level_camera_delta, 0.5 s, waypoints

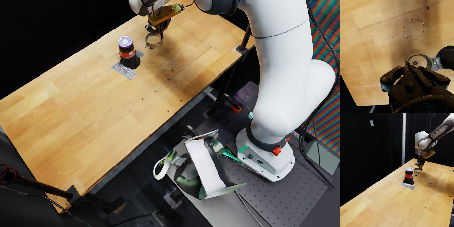R -44 781 838, 14 99 -3, -86 11 -49, 3. Camera 851, 0 89 46, 100 0 0

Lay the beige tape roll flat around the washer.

R487544510496504501497
